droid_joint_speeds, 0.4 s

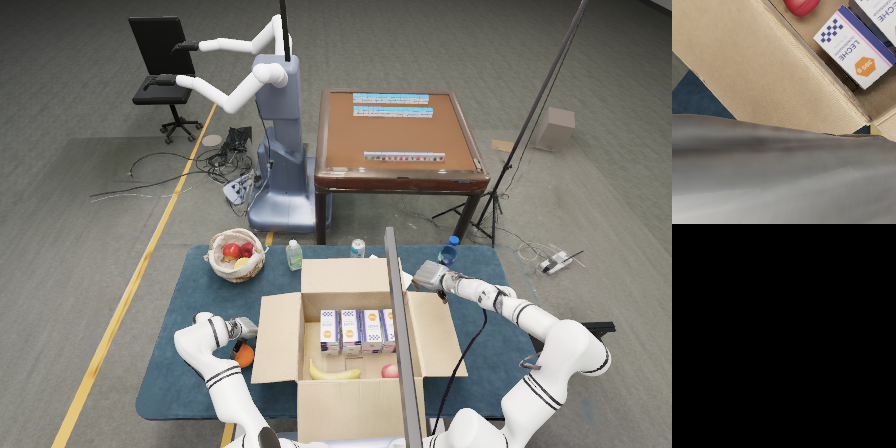R joints 64 -31 20 -97 -22 -11 -60, 448 -258 291, -24 -13 -96, 67 69 -26, 84, tips -29 79 131, -43 151 141, -39 72 81, -50 83 67, -67 79 58. L joints -69 -69 36 -65 112 35 -49, 375 370 52, -60 2 -80, 66 -55 -51, 97, tips 27 69 136, 47 155 143, 39 75 76, 52 82 65, 66 79 53. Camera -119 77 1277, 66 -3 -75, -3 -100 1

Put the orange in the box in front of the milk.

[0.00, 0.00, 0.00, 0.00, 0.00, 0.00, 0.00, 0.15, 0.000, 0.000, 0.000, 0.000, 0.000, 0.000, 0.000, 0.000, 0.000, 0.000, 0.000, 0.000, 0.000, 0.000, 0.000, 0.03, -0.01, -0.03, -0.01, -0.02, -0.02, 0.05, 0.01, 0.000, 0.000, 0.000, 0.000, 0.000, 0.000, 0.000, 0.000, 0.000, 0.000, 0.000, 0.000, 0.000, 0.000, 0.000]
